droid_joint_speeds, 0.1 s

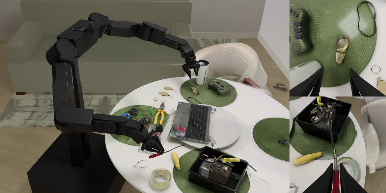R joints -43 48 50 -74 -58 -10 32, 604 -384 167, 80 4 -60, 12 -99 9, 12. L joints 63 -46 -72 46 53 -38 -46, 577 423 118, 34 -8 -94, -66 -73 -18, 46. Camera 909 -1469 1244, -28 78 -56, 94 34 0

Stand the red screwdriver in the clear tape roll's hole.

[0.13, 0.06, -0.11, 0.03, -0.16, -0.07, -0.05, 1.00, 0.00, 0.00, 0.00, 0.00, 0.00, 0.00, 0.00, 0.52]
